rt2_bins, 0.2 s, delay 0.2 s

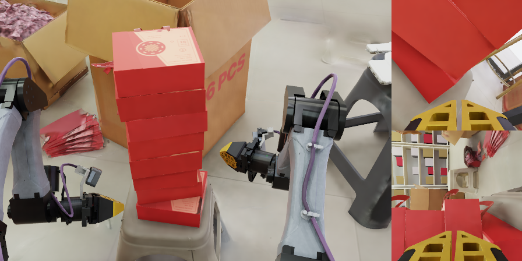R 466 -111 -84, 36 92 -17, 0 -18 -98, 0. L 290 129 -127, 35 -92 -20, -64 -39 66, 0. Camera -218 -122 618, 73 9 -68, 13 -99 1

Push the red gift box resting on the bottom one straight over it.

0 145 136 125 132 127 135 255 123 124 120 135 107 121 255
